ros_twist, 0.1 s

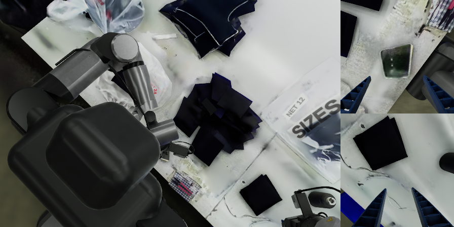R 311 -543 122, 4 7 -100, 81 -59 -1, 50. L 175 -13 74, 1 -1 -100, -88 -47 0, 100. Camera 110 -144 1150, 18 17 -97, 69 -72 0

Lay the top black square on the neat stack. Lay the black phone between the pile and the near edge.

finished: true
